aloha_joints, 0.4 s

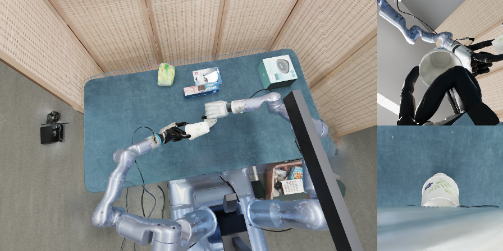R joints 78 -82 -3 -45 -134 57 28, 463 -30 157, 1 1 -100, -9 100 1, 70, tips -23 83 130, -34 139 143, -36 73 93, -45 82 72, -60 80 61. L joints -18 -90 -81 -89 -105 52 128, 364 101 245, 5 -92 38, 68 -25 -69, 72, tips 33 78 131, 46 140 137, 41 79 82, 52 86 67, 65 83 53. Camera 139 135 1113, 28 -4 -96, -15 -99 -1
[-0.317, -1.563, -1.405, -1.548, -1.837, 0.902, 2.231, 0.70, 0.033, 0.078, 0.131, 0.046, 0.140, 0.137, 0.041, 0.079, 0.082, 0.052, 0.086, 0.067, 0.065, 0.083, 0.053, 1.364, -1.432, -0.048, -0.783, -2.347, 1.000, 0.496, 0.67, -0.023, 0.083, 0.130, -0.034, 0.139, 0.143, -0.036, 0.073, 0.093, -0.045, 0.082, 0.072, -0.060, 0.080, 0.061]

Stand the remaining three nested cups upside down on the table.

[-0.290, -1.586, -1.397, -1.555, -1.850, 0.900, 2.233, 0.66, 0.033, 0.078, 0.131, 0.046, 0.140, 0.137, 0.041, 0.079, 0.082, 0.052, 0.086, 0.067, 0.065, 0.083, 0.053, 1.373, -1.404, -0.046, -0.810, -2.347, 0.995, 0.501, 0.75, -0.023, 0.084, 0.130, -0.034, 0.138, 0.143, -0.036, 0.073, 0.093, -0.045, 0.082, 0.072, -0.060, 0.080, 0.061]
